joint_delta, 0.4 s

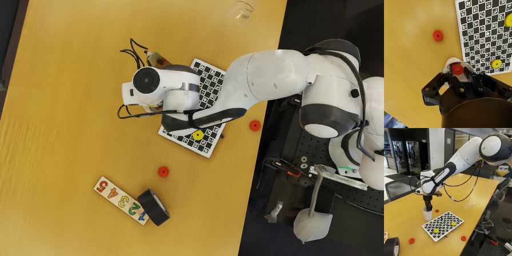R joints -13 39 21 -99 -19 135 -54, 662 78 87, -1 1 -100, -95 32 1, 36. Camera 488 219 1473, 3 -7 -100, -94 -35 0

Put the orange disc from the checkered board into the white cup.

R511515492517495499517489
